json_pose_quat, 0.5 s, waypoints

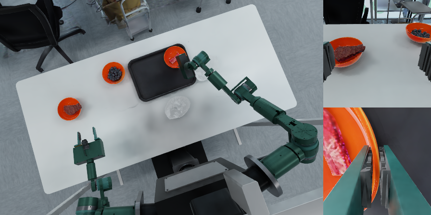R 600 -188 51, 33 4 -94, -94 -10 -33, 7. L 362 469 218, 93 -1 -36, -1 -100 0, 80. Camera 247 59 1296, 10 -3 -99, -32 -95 0
{"right": {"position": [0.600, -0.188, 0.051], "rotation": [0.125, -0.735, 0.657, -0.111], "gripper": 0.007}, "left": {"position": [0.362, 0.469, 0.218], "rotation": [0.001, 0.824, -0.004, 0.567], "gripper": 0.080}}

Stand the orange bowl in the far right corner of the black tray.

{"right": {"position": [0.600, -0.188, 0.050], "rotation": [0.122, -0.736, 0.657, -0.112], "gripper": 0.028}}
